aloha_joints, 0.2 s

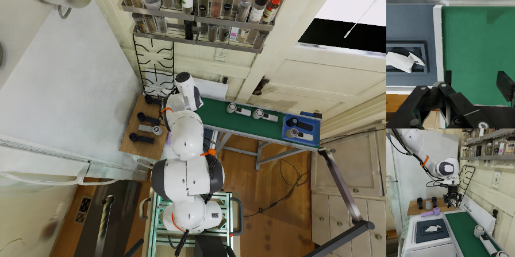R joints 8 14 -4 -117 -12 126 112, 573 12 163, -4 -19 -98, 98 -18 -1, 61. Camera 132 -7 1152, 31 3 -95, 6 -100 -1
[0.148, 0.239, -0.063, -2.046, -0.217, 2.206, 1.960, 0.70]

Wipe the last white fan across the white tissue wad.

[0.156, 0.137, -0.014, -2.170, -0.085, 2.272, 1.924, 0.70]
